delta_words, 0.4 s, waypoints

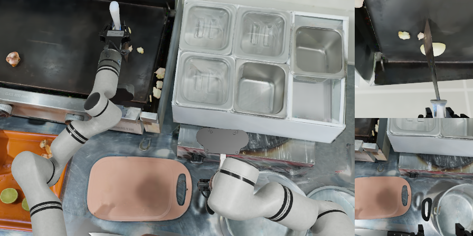R 93 910 243, 1 97 25, 100 0 -5, 54. L -175 951 734, 3 26 96, -100 0 3, 26. Camera 1329, 0 91 42, 100 0 0

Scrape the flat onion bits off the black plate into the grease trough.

R right 0 tipaway 0 open 1 L right 25 cw 3 close 26
